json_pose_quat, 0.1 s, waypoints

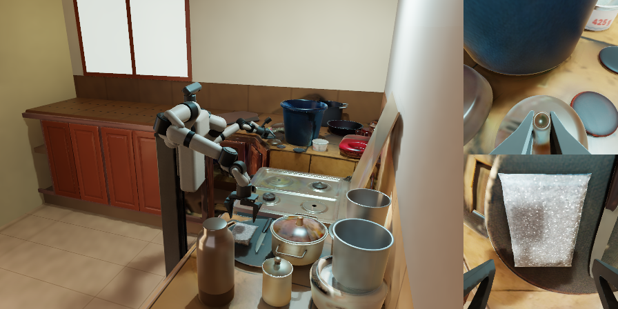R 411 -488 119, -1 -14 -99, 99 -10 0, 89. L 387 619 108, 86 29 -42, 32 -95 -1, 14. Base. Camera 656 -1642 807, -23 91 -34, 97 24 0
{"right": {"position": [0.411, -0.488, 0.119], "rotation": [0.050, 0.740, 0.668, -0.053], "gripper": 0.089}, "left": {"position": [0.387, 0.619, 0.108], "rotation": [0.090, -0.832, -0.136, -0.531], "gripper": 0.014}, "base": [0.000, 0.000, 0.000]}

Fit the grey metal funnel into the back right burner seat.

{"right": {"position": [0.410, -0.486, 0.121], "rotation": [0.044, 0.741, 0.668, -0.052], "gripper": 0.050}, "left": {"position": [0.383, 0.618, 0.112], "rotation": [0.089, -0.832, -0.136, -0.530], "gripper": 0.000}}
